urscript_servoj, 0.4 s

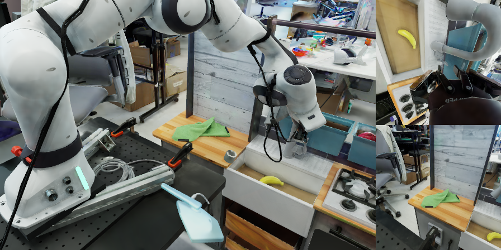R joints -17 66 -13 -76 74 160 -1, 718 -374 135, 54 -5 -84, 84 13 53, 42. Camera -227 -594 722, 66 54 -53, 63 -77 0
servoj([-0.2928, 1.1479, -0.2309, -1.3185, 1.2845, 2.7976, -0.0236])
rq_move(128)

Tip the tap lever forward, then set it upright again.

servoj([-0.3086, 1.2675, -0.2394, -1.1609, 1.2637, 2.7779, 0.0284])
rq_move(129)
